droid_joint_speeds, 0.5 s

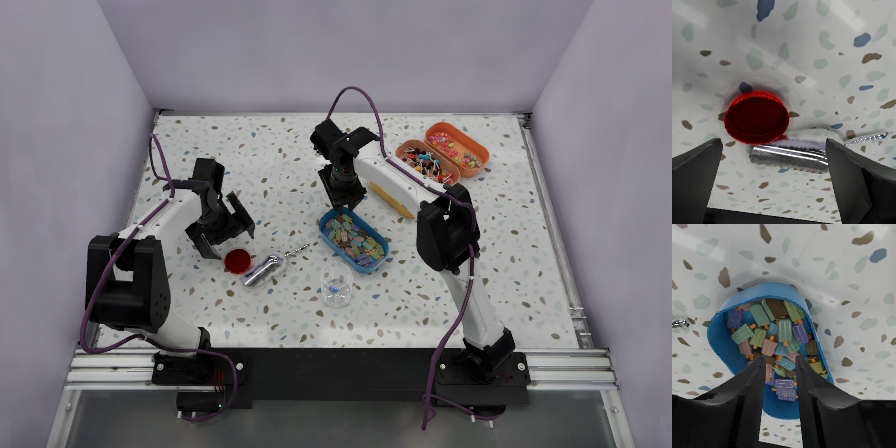R joints 39 132 121 -66 3 15, 366 -8 89, 20 10 -97, 40 -92 -1, 24. L joints -5 90 57 -45 0 -39, 278 257 65, 20 -2 -98, 55 -82 13, 86. Camera -170 11 974, 48 0 -88, 0 -100 0

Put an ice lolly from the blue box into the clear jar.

[0.00, -0.01, -0.02, 0.01, 0.00, -0.01, 0.72, 0.00, 0.00, 0.00, 0.00, 0.00, 0.00, 0.01]
